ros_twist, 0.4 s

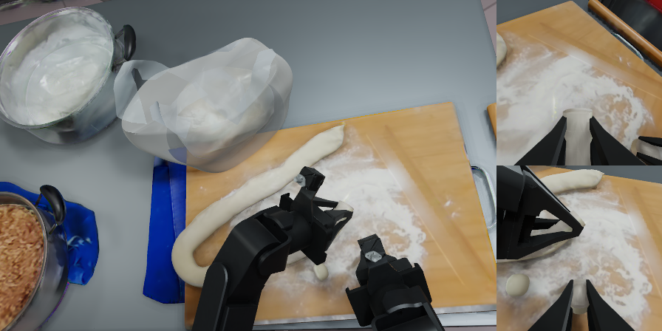R 481 47 57, 67 40 -63, 52 -86 0, 12. L 544 99 57, 56 -57 -61, -53 -81 26, 19. Camera 358 17 747, 31 33 -89, 23 -94 -27

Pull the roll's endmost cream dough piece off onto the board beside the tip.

right_twist: {linear: {x: -0.016, y: 0.035, z: -0.027}, angular: {x: -0.03, y: -0.05, z: -0.04}}
right_gripper: {position: 0.013}
left_twist: {linear: {x: 0.000, y: 0.000, z: 0.000}, angular: {x: 0.00, y: 0.00, z: 0.00}}
left_gripper: {position: 0.017}
